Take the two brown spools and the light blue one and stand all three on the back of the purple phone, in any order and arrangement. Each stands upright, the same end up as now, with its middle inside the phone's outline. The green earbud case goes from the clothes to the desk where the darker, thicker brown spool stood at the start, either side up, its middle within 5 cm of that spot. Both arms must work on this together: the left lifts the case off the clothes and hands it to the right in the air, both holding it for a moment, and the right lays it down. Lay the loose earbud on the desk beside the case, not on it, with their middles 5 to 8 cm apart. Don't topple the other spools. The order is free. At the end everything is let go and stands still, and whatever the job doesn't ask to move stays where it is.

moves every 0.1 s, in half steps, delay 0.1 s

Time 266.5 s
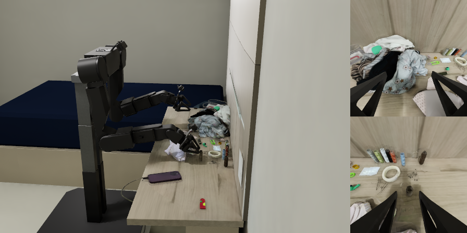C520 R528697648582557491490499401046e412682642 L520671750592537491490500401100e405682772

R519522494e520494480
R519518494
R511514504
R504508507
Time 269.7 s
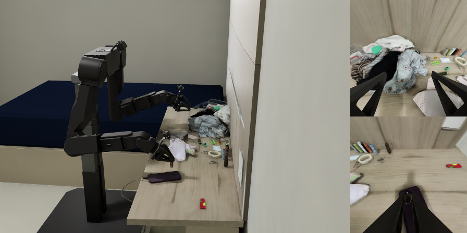C520 R494690607582557492490501400015e378673614 L520671750592537490490500401100e405682772

R486554483
R489538491
R489526496
R490526498
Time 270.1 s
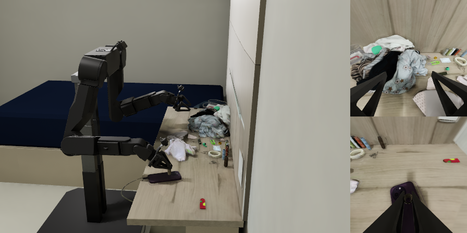C520 R492696603582556491489501401015e375671613 L520671750592537490490500401100e405682772

R490520501
R489514502
R491508502
R491506502
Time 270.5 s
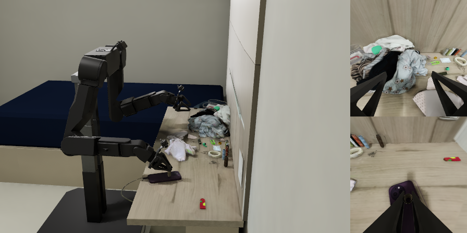C520 R492698602582557491489501401015e375671613 L520671750592537490490500401100e405682772

R491506502
R491506502
R494504502
R496502501
R496502501
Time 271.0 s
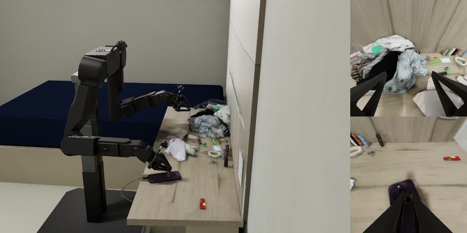C520 R491698602582557491489500401015e374671613 L520671750592537490490500401100e405682772

R496502501
hold
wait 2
R499500498500500500526
R499500498500500500526
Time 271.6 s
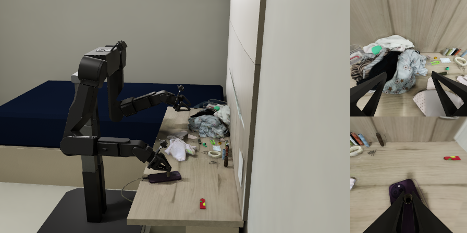C520 R491698603582557491489500401016e374671613 L520671750592537490490500401100e405682772

R500500500500500500522
R504496499499500498505
R506494498
R506494498
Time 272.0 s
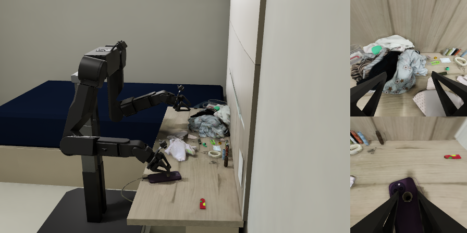C520 R490699603581558491489500401039e373671614 L520671750592537490490500401100e405682772

R504496499
R502470499
R502444499
R531414518500486494500
R556402531499476493500
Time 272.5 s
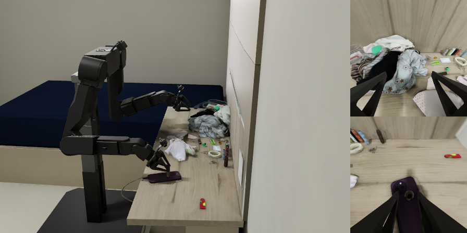C520 R490696605579561493490501400040e375671613 L520671750592537490490500401100e405682772

R590420544496462493500
R604452569499452493500
R607492569500456500500
R602512560501464504500
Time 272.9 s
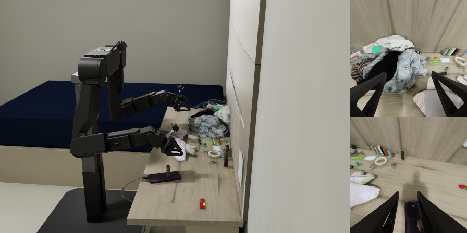C520 R507682616581556514518499402040e391669605 L520671750592537490490500401100e405682772

R603520562501472504500
R603522562500480503500
R601532566501486504500
R601540574501488504500
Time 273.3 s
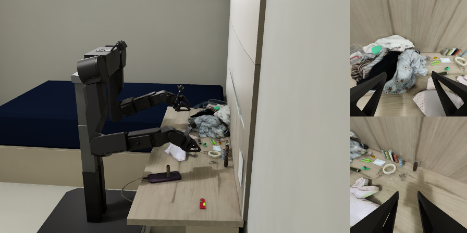C520 R527684629577557529536499407040e413667604 L520671750592537490490500401100e405682772

R597544567501494504506
R592542561501498504506
R567538548
R548532535501500507500
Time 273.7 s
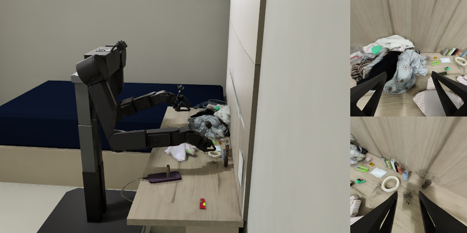C520 R546689642576556533541499409044e432666612 L520671750592537490490500401100e405682772

R522522510
R508512501
R502506496
R502506496
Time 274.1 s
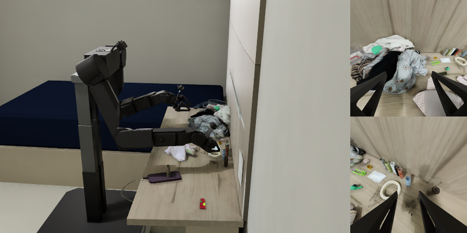C520 R550692646575558533540501409045e438665615 L520671750592537490490500401100e405682772

R500504497
hold
hold
hold
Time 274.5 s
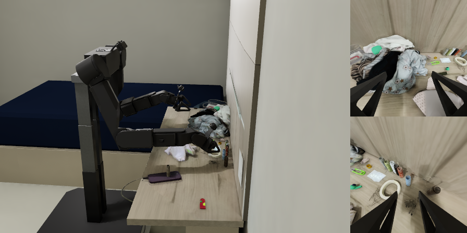C520 R550693646574558533540501409045e438664615 L520671750592537490490500401100e405682772

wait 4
R516512507
R533522514
R542530522501500502496
R539534527
R528534521
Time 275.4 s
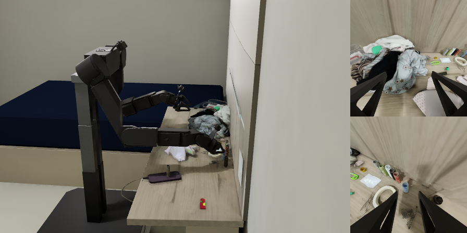C520 R557695647576557532540499408042e444662617 L520671750592537490490500401100e405682772

R519530513
R516524510
R516522513
R509514513
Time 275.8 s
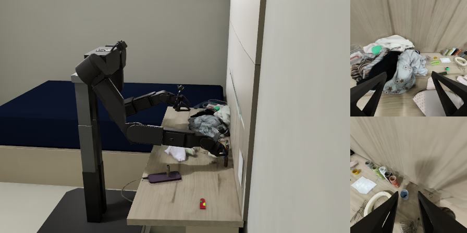C520 R561699649575557532540499408041e450659619 L520671750592537490490500401100e405682772

R501508510
R498504507
R498504504
R497504505
R497504505
R500502506
R500502506
R498504504
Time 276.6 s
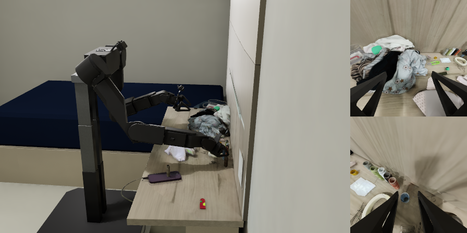C520 R562701650575558532540500408041e451658620 L520671750592537490490500401100e405682772

hold
hold
hold
R499500498500500500460
R500500500500500500460
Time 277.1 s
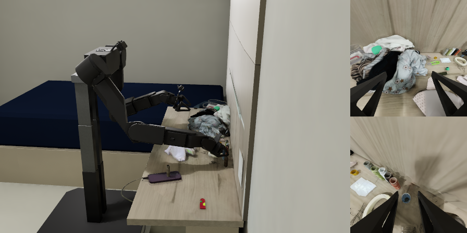C520 R562701650575558533540500408033e451658621 L520671750592537490490500401100e405682772

R500500500500500500475
R500500500500500500487
R500500500500500500487
R500500500500500500487
